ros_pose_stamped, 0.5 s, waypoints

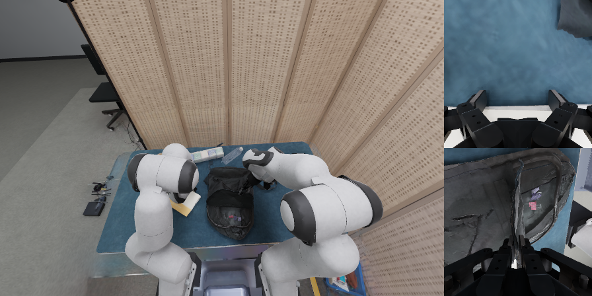R 343 -86 153, -24 51 -82, -91 17 37, 6. L 447 253 10, 15 -8 -98, -52 -85 -1, 82. Camera -114 -11 1091, 64 3 -77, 1 -100 -3
right_pose: {position: {x: 0.3431, y: -0.0864, z: 0.1531}, orientation: {x: -0.577, y: 0.761, z: 0.290, w: 0.061}}
right_gripper: {position: 0.0060}
left_pose: {position: {x: 0.4472, y: 0.2526, z: 0.0097}, orientation: {x: 0.959, y: -0.269, z: 0.085, w: 0.020}}
left_gripper: {position: 0.0819}

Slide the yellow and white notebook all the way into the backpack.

right_pose: {position: {x: 0.3429, y: -0.0861, z: 0.1532}, orientation: {x: -0.577, y: 0.761, z: 0.290, w: 0.061}}
right_gripper: {position: 0.0001}
left_pose: {position: {x: 0.4443, y: 0.2499, z: 0.0087}, orientation: {x: 0.954, y: -0.285, z: 0.085, w: 0.021}}
left_gripper: {position: 0.0820}
